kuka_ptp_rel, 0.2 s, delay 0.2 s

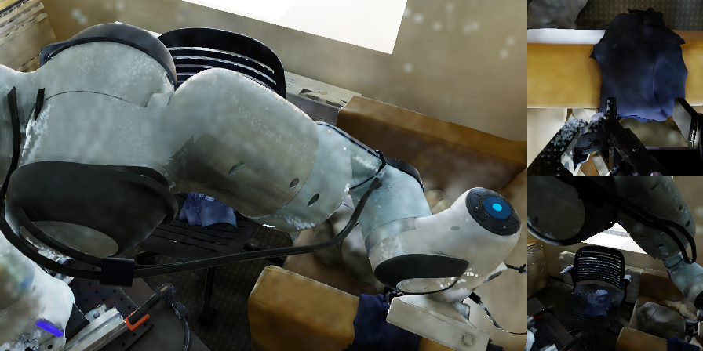R joints -57 45 10 -92 -10 136 -62, 460 -515 319, 0 0 -100, -30 96 0, 56. Camera 71 -502 1070, 47 42 -78, 67 -74 0

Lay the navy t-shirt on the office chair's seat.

PTP_REL {A1 0.96, A2 3.42, A3 -0.92, A4 2.13, A5 -0.32, A6 0.81, A7 1.24}
GRIP(56.1)
